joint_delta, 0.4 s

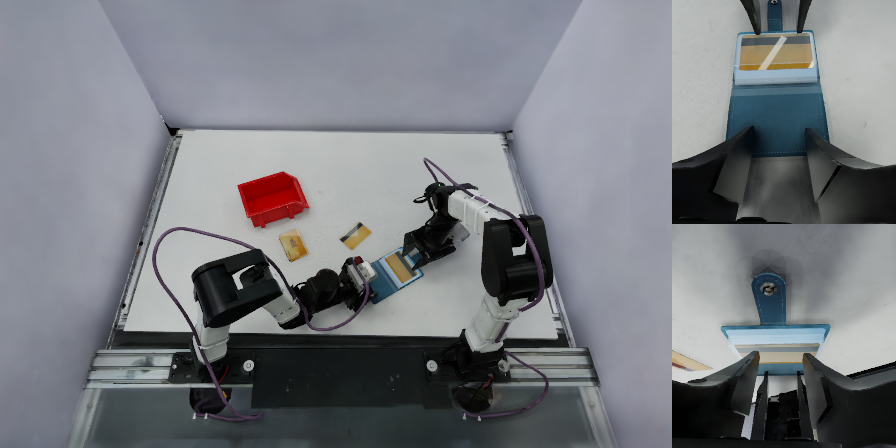R joints 9 104 67 -58 -10 70, 270 -198 32, -11 16 -98, -88 -48 2, 45. L joints -63 111 30 62 -1 0, 204 -79 19, 45 -83 -32, -88 -48 0, 50. Camera -164 9 946, 51 0 -86, 0 -100 0

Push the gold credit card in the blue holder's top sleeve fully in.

R499502519491507481499 L497502500481493498501
